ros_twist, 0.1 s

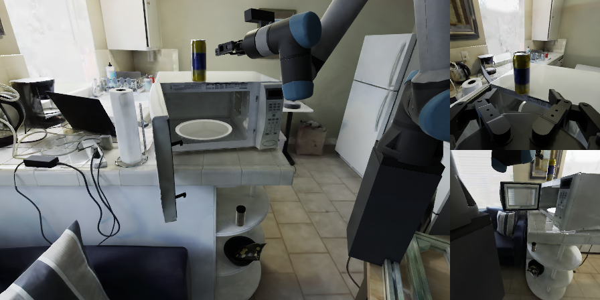R 561 16 1004, 86 -46 -21, -47 -88 0, 85. Camera 251 767 1028, 35 -84 -42, -92 -39 3

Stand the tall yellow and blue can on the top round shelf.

twist: {linear: {x: 0.030, y: -0.009, z: -0.004}, angular: {x: 0.00, y: 0.00, z: 0.00}}
gripper: {position: 0.085}
